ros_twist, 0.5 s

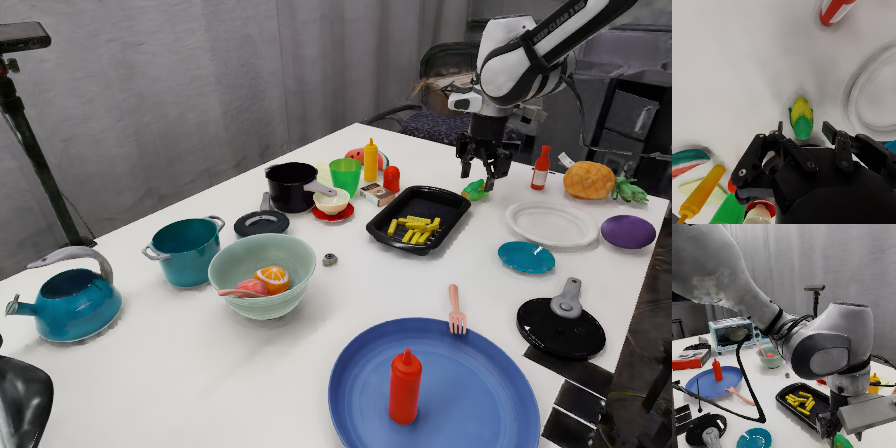R 640 -271 44, 2 0 -100, -93 37 -2, 72. Camera 311 588 487, 56 -63 -53, -76 -65 -3

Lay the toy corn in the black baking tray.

twist: {linear: {x: -0.007, y: 0.002, z: -0.022}, angular: {x: 0.01, y: 0.04, z: -0.01}}
gripper: {position: 0.072}
